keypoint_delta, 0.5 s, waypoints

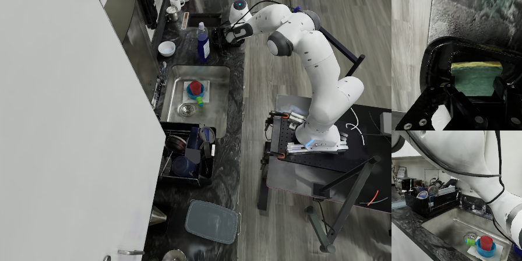R 135 1127 1274, -5 93 37, -99 0 -14, 65. Camera 1324, -9 88 46, 100 10 0

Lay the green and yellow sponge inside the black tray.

R498520509458500495538500506
